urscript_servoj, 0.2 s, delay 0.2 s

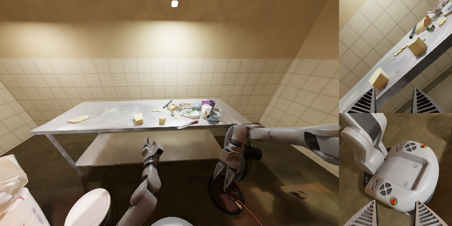R joints 23 -62 -111 -69 26 30 78, 341 -295 1, -43 39 -81, 85 48 -22, 54. L joints 67 12 30 -113 33 35 25, 587 148 110, 98 14 -17, -1 -72 -69, 54. Base. Camera 48 24 658, 86 -3 -50, -3 -100 0
servoj([0.3940, -1.0866, -1.9352, -1.2071, 0.4510, 0.5215, 1.3594]) # right
rq_move(139) # right
servoj([1.1708, 0.2063, 0.5254, -1.9795, 0.5767, 0.6157, 0.4279]) # left
rq_move(140) # left
set_base([0.000, 0.000, 0.0000])

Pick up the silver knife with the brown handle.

servoj([0.8880, -0.9729, -2.5449, -0.8806, 0.6279, 0.8462, 1.2462]) # right
rq_move(138) # right
servoj([1.1162, 0.2453, 0.5521, -1.9512, 0.6348, 0.5814, 0.4513]) # left
rq_move(139) # left
set_base([0.000, 0.000, -0.0007])
